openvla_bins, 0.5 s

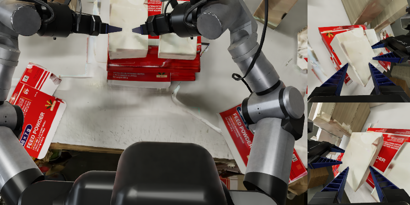R -35 -231 844, -71 -15 69, 69 -33 64, 67. L -126 -232 839, 71 -15 68, 69 33 -65, 68. Camera 992, 0 -18 -98

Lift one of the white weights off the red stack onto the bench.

128 128 128 128 129 128 157 128 128 128 127 128 128 157
